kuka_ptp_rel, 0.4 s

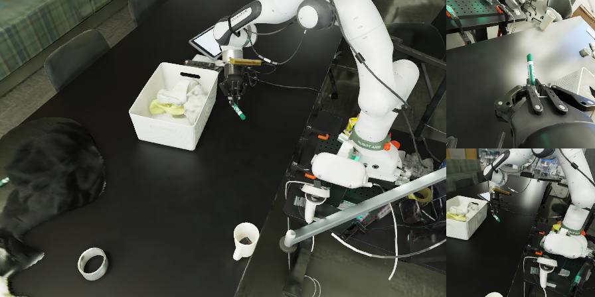R joints -17 42 1 -94 28 101 0, 546 -31 146, -34 59 -73, 58 74 33, 18. Camera 77 1009 1126, 30 -60 -75, -89 -45 0

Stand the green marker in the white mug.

PTP_REL {A1 0.31, A2 -10.26, A3 7.32, A4 -10.43, A5 -0.70, A6 0.89, A7 -24.96}
GRIP(0.1)
